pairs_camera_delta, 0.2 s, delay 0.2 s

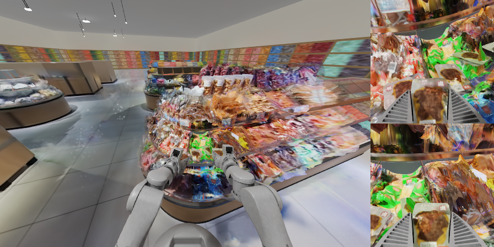R 222 194 686, 8 -4 100, 100 1 -8, 66. L -12 216 671, 26 3 96, 92 29 -26, 64. Base. Camera 1551, 1 -84 -55

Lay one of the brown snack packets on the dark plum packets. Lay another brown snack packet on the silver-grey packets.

R: position x=+14 y=+10 z=-8 rotation rx=-0.1 ry=+1.4 rz=-1.1 grip=-1 | L: position x=-22 y=+5 z=-4 rotation rx=-0.5 ry=+0.4 rz=-1.3 grip=-1 | base forward=+0 left=+0 turn_left=+0.0
